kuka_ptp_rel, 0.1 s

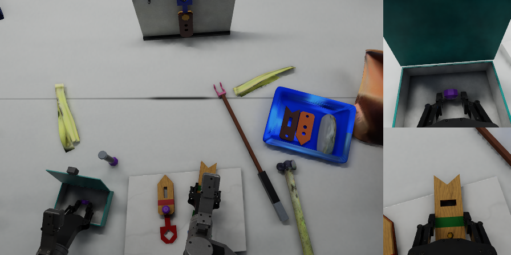R joints 76 13 -108 -86 128 -11 -71, 519 -15 49, 65 -10 -75, -14 -99 0, 47. L joints -78 77 125 -104 -88 -9 17, 464 357 22, 79 -13 -60, -16 -99 0, 31. Camera 451 8 864, 30 3 -95, 2 -100 -2

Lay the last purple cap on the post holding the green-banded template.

R: PTP_REL {A1 0.51, A2 -0.16, A3 -0.76, A4 0.02, A5 0.80, A6 -0.52, A7 0.46}
R: GRIP(3.5)
L: GRIP(30.0)
